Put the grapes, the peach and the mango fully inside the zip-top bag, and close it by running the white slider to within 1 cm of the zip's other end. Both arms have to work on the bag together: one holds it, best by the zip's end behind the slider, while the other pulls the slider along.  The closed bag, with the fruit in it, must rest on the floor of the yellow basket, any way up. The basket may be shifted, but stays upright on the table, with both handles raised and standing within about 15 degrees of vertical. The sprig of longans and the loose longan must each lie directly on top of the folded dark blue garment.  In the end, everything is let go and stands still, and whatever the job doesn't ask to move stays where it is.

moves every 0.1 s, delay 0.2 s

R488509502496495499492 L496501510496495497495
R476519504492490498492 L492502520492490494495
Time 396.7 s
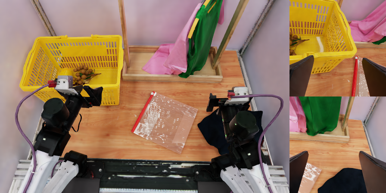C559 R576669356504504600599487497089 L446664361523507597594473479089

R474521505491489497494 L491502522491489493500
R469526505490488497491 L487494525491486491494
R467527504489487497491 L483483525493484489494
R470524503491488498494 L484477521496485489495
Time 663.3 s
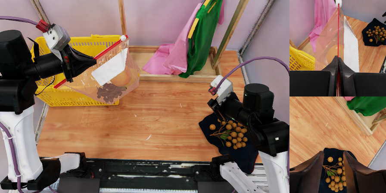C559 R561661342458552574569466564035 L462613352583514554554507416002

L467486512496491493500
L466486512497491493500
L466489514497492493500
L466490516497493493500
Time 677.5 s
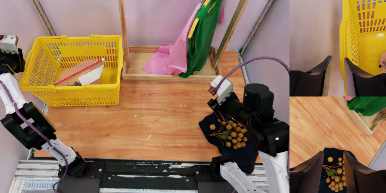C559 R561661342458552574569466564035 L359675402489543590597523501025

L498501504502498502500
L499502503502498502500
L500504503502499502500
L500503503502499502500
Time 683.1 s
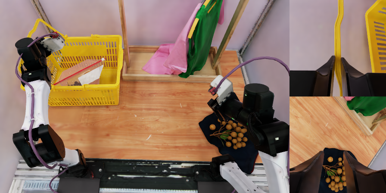C559 R561661342458552574569466564035 L379650405460515590531595498012

L527486501500498532490
L525489501500497530490
L522491500500497527490
L518492500500497524490
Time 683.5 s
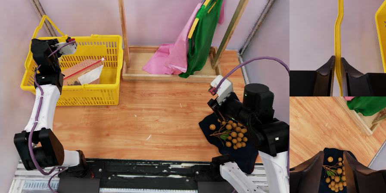C559 R561661342458552574569466564035 L390647406459503591500600497012

L511493499500497517490
L508494499501497515490
L507495498501496513490
L508495498501496514490
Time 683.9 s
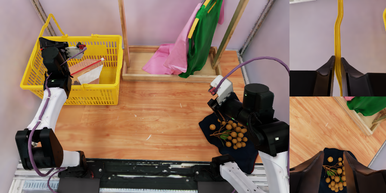C559 R561661342458552574569466564035 L395646406460497592483599496012

L507495498501496513490
L506495498501496513490
L506495499501496512490
L504494499502496511490
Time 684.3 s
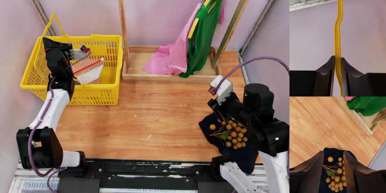C559 R561661342458552574569466564035 L398646406461494592475597496012

L501494499502496508490
L499494499502496506490
L497493499502496505490
L497493499502496505490
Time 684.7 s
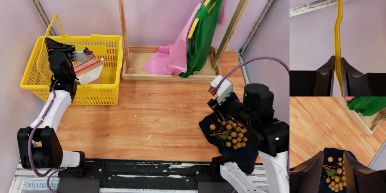C559 R561661342458552574569466564035 L400647406463492592469595496012

L497493499502496505490
L497493499502496504490
L496493498503496503490
L495493497503496502490
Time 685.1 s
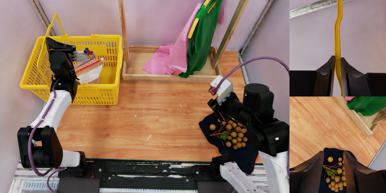C559 R561661342458552574569466564035 L401647407462492592467594495012

L496493496503497501490
L497493497503498500490
L498493497
L499493497
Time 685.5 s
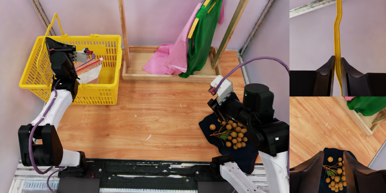C559 R561661342458552574569466564035 L400647407460491591465593494012

L500493498
L501493498
L501493499
L501493499
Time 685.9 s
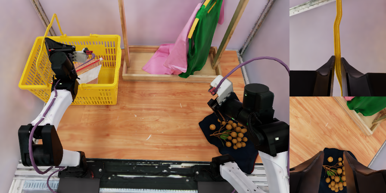C559 R561661342458552574569466564035 L399647407459491591465593494012

L501496499
L501499499
L501502499
L501504499
L502504500502502499521
L502504501501502499521
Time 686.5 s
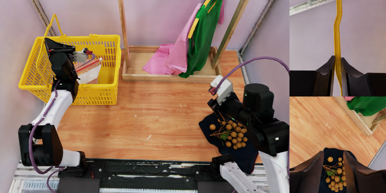C559 R561661342458552574569466564035 L399647406458489590464593495012

L502504502500502498519
L502512504496502498500
L502513504496502498500
L502513504496502498500
